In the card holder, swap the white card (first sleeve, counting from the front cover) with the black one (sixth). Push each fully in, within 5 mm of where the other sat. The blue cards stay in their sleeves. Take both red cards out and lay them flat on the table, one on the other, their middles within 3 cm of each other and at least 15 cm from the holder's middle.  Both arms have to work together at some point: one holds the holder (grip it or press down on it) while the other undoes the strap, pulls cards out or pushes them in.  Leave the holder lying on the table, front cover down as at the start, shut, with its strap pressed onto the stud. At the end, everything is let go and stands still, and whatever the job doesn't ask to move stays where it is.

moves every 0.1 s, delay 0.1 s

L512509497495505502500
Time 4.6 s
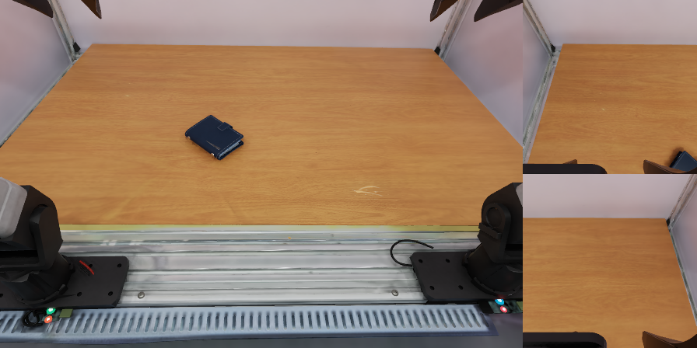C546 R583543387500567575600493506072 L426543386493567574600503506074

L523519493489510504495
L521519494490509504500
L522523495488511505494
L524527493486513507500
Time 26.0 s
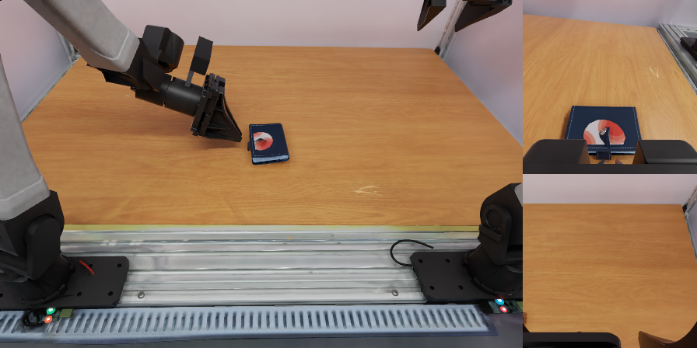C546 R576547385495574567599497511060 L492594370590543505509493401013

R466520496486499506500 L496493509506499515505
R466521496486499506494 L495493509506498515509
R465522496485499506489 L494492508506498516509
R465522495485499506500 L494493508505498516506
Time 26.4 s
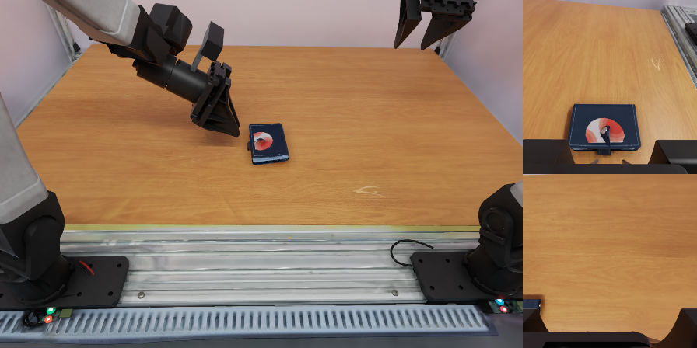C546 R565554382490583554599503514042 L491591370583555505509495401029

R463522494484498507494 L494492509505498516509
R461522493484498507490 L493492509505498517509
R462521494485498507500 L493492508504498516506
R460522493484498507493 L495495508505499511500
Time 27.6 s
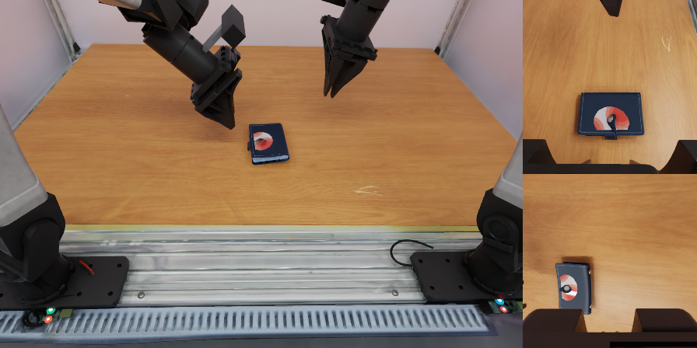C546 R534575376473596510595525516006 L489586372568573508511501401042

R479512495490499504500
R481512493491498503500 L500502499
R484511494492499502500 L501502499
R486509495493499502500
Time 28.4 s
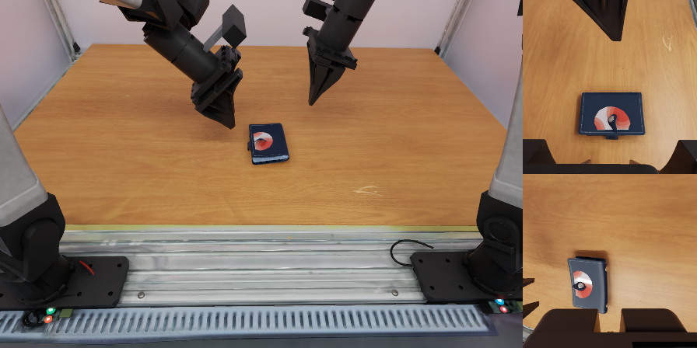C546 R526578375468595499594532515000 L489586372568573508511501401042

R492507496495500501500
R495506497496500500500
R496505497496500500500
R496505498497500500500
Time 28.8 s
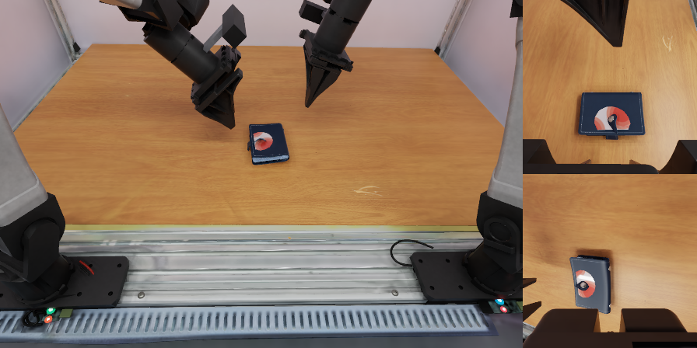C546 R524579374467594497593533514000 L489586372568573508511501401042

R496506498497500500500
R497505498
R498503498
hold
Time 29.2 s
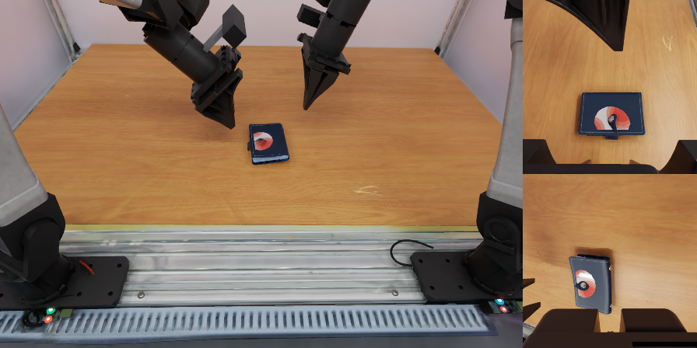C546 R524580374467594495593533514000 L489587372568573508511501401042

hold
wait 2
R494507496499499508500 L508504499
R488514492499499516500 L516508497
R486521485497499521500 L522512495499499500493
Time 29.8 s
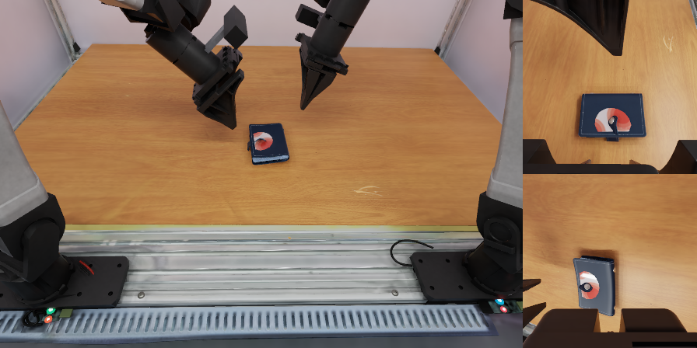C546 R521582375463593496592538515000 L491587372568573508510502401042

R488520476494499523500 L521515494498498501493
R487512478496500525500 L511514494497497502500
R486506479496500527500 L500511494497497503500
R486505478496500527500 L495508496498497502500
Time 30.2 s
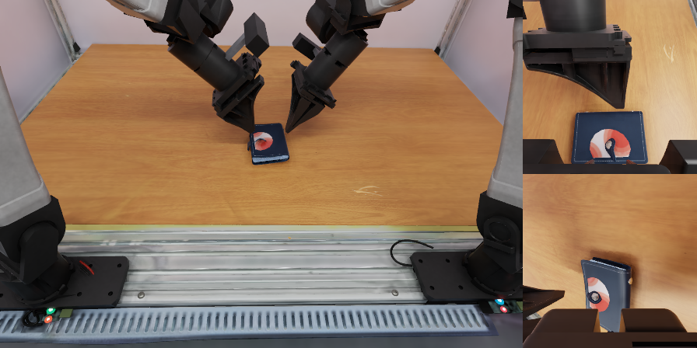C546 R515593371442581493580558515000 L498589372569572508510502400035

R487506477495500527500 L495506497
R494503480494500518500 L495506496
R501501484493501509500 L494507495498499502500
R503503491496501504500 L500510497
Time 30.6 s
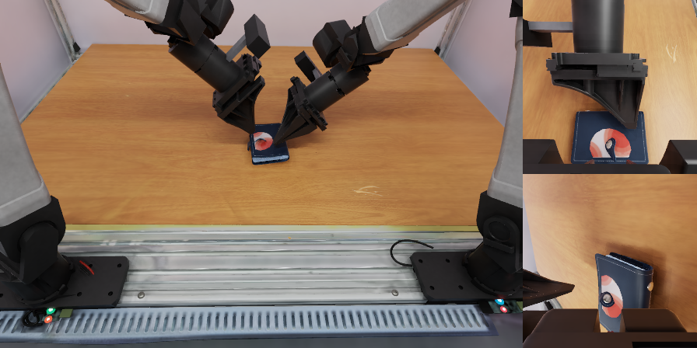C546 R510597367425565491564576514000 L498590372569572509511502401035

R505507495498501502500 L507513499
R507509494 L512516500
R508509494497502500500 L512518497
R508509494497502499500 L509515497
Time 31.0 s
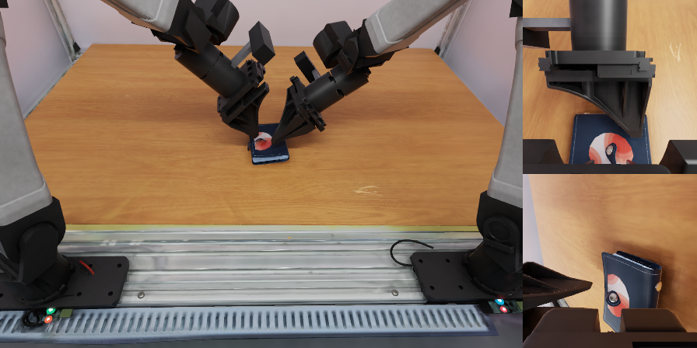C546 R509596366422562491561578514000 L501593372569572509511502401035

R508511495497502499500 L504512498
R507514496 L501511498
R507514496 L500509498
R507515495497501498500 L500510498
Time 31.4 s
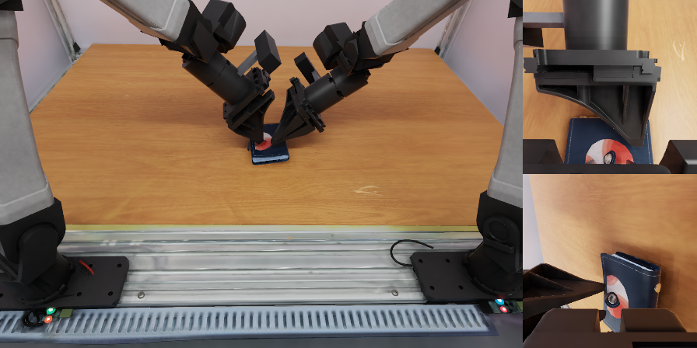C546 R508597366422562491561578514000 L502596372568573509512502401035

R507515495 L501510498
R507513496 L500509498
R506514497 L500507497
R506514497 L499507497
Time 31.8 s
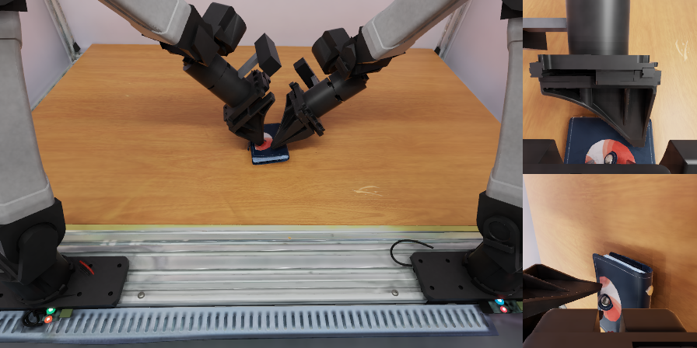C546 R509599366422562490561578513000 L503597372568572510512502401035

R506513496 L499507497
R507511495 L500507497
R507510495 L499507497
R507510495 L499507497
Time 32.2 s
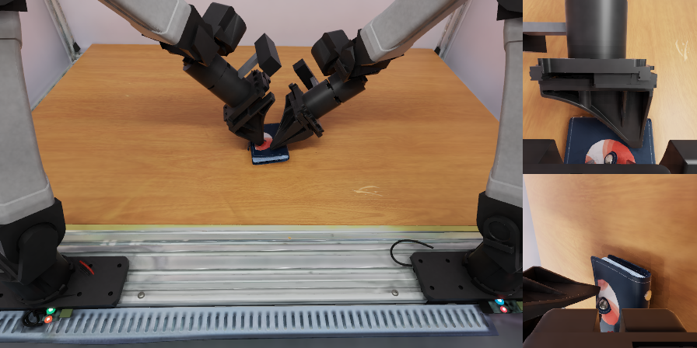C546 R508600367422562490561578513000 L503598372568572510512502401035

R507510495 L499507497
R507510495 L499507497
R507510495 L499507497
R507510495498501498500 L499507497
R506510495499501497500 L499507497
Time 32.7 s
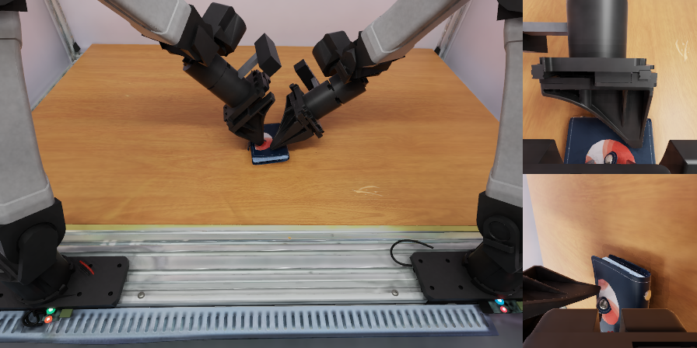C546 R508600367421560491559580513000 L503598372568572510512502401035

R506509496499501497500 L499507497
R506509496499501496500 L499507497
R505509496499501496500 L499507497
R505509497499501496500 L499507497
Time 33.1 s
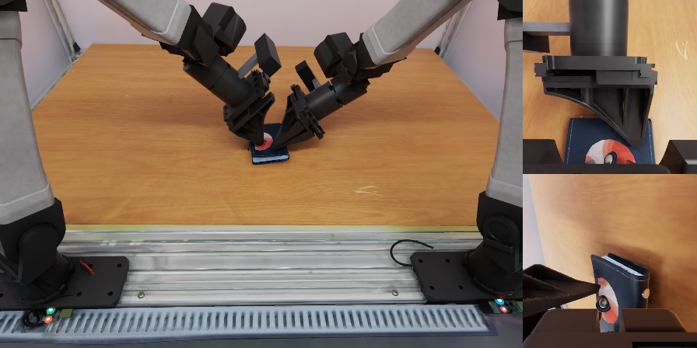C546 R509600366420559490558580512000 L503598372568572510512502401035

R505508497499501496500 L499507497
R504508497499501496500 L499507497
R504508497499501496500 L499507497
R504508497500501497500 L499507497
R504508497500501497500 L499507497
R504508497500500496500 L499507497
R504508497500500496500 L499507497
R504508498500500496500 L499507497
R504508498500500496500 L499507497
R504508498501500496500 L499507497
R504508498501500496500 L499507497
R504508498500500496500 L499507497499501501491
R504508498500500496500 L499507497499501501491
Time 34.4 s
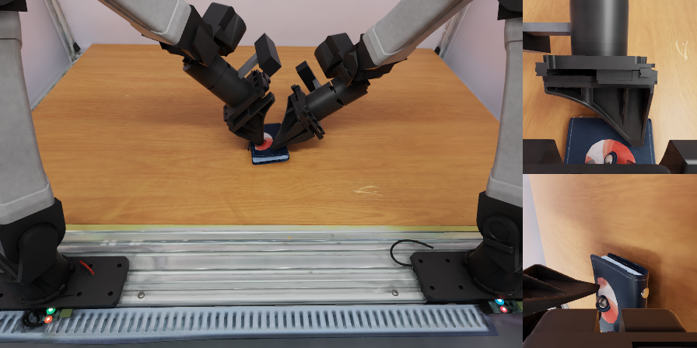C546 R509600366420559490558581512000 L503598372568572510512502401033

R504508498501500496500 L499507496
R504508498501500496500 L498507496
R504508498500500496500 L498507495
R504508498501500496500 L498507495
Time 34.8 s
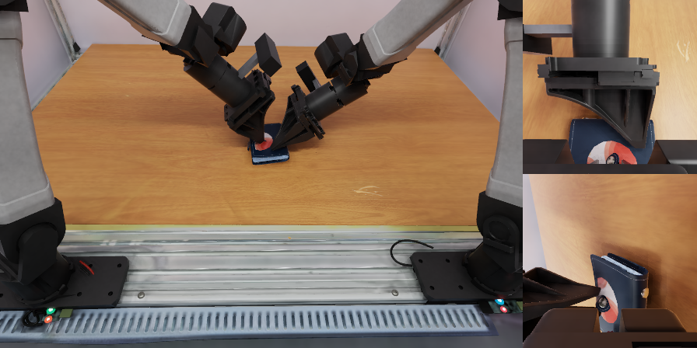C546 R509600366420559490558581512000 L503598373569572510512503401025

R504508498501500496500 L498507495
R504508498501500496500 L498507495498501502492
R504508499501500496500 L498507495498501502492
R504508499501501496500 L498507495498501502495
R504508499501501496500 L498507497
R504508499500501496500 L498507497
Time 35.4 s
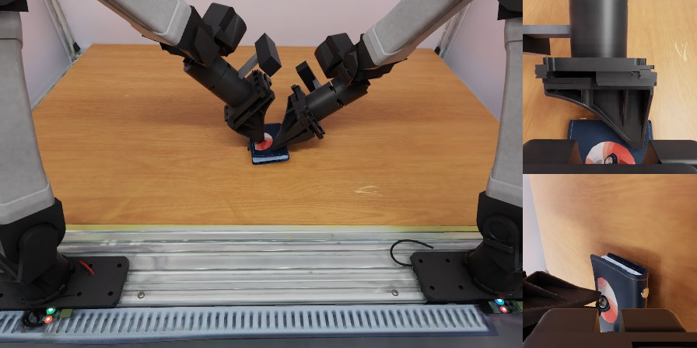C546 R509600366420559490558581512000 L503597372569572510512502401018

R504508499500501496500 L497507497
R504508499501501496500 L498507497499500502491
R504508499501500496500 L498507497499500502491
R504508499500500496500 L497507497499500502491
R504508499501501496500 L497507496
R504508499501500496500 L497507496
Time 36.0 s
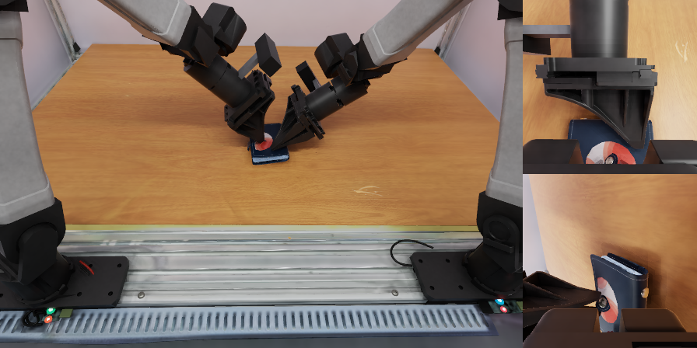C546 R509600366420559490558581512000 L503597372569572510512502401017

R504508499500500496500 L497507496498500502483
R504508499501501496500 L497507496
R504508499501500496500 L498507496
R504508499501500496500 L498507496
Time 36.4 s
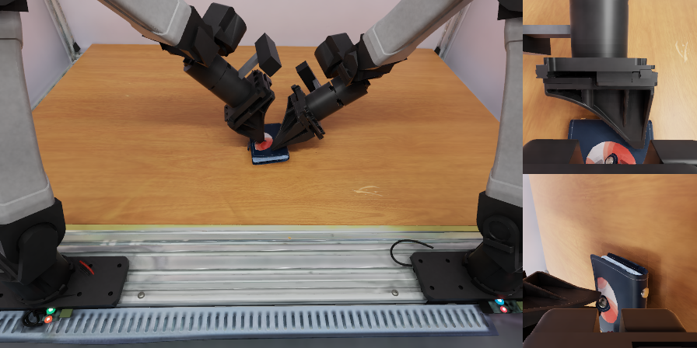C546 R509600366420559490558581512000 L503597372569572510512502401017

R504508499501500496500 L497507496
R504508499501500496500 L497507496
R504508499501500496500 L498507496
R504508499501500496500 L498507496
R504508499501500496500 L498507496
R504508499501501496500 L497507496
R504508499501500496500 L498507496
R504508499501500496500 L497507496
R504508499501501496500 L497507496
R504508499501501496500 L497507496
R504508499501501496500 L498507496
R504508499500501496500 L498507496
R505508499500501496500 L498507496
R504508499501501496500 L497507496
R504508499501500496500 L497507496
R504508498500500496500 L498507496
R504508499501501496500 L498504497499500498490
R504508499501500496500 L498501497499501493490
R504508499500500496500 L499497497499501490490
R504508499501500496500 L499495497499501488490
R504508499501500496500 L499492497499500488490
